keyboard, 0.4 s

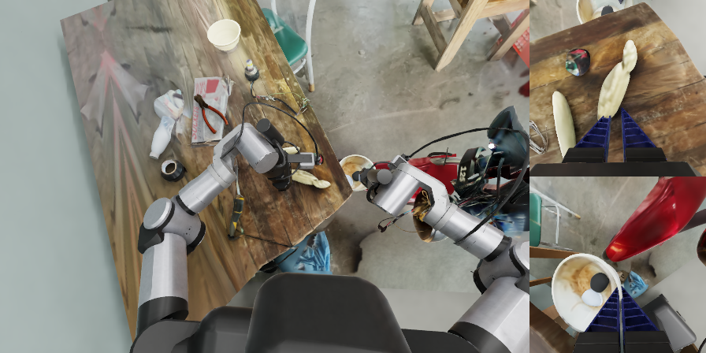R 260 920 284, 7 92 39, 72 23 -65, 5. L -6 850 289, 35 94 2, 3 0 -100, 20. Camera 862, -10 94 33, 99 11 0

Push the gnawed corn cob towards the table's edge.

R> x4 L> d10 s2 q2
